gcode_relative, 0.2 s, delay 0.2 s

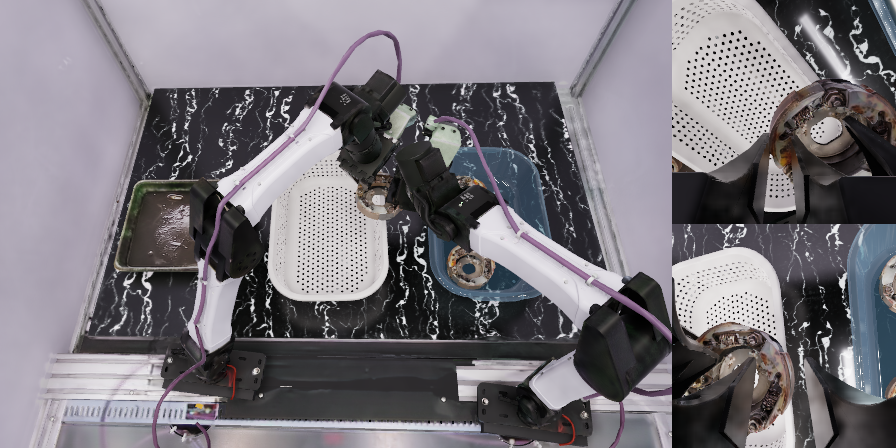R 339 -31 205, 77 22 -60, 4 -96 -29, 41. L 351 45 201, 29 -20 -94, -54 -84 1, 18. Camera -161 -2 973, 47 10 -88, 13 -99 -4

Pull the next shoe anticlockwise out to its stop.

T1 G91 G1 X-0.2 Y-0.6 Z0.3
T2 G91 G1 X0.0 Y0.0 Z0.0 A0.0 B0.0 C0.0 S0.0
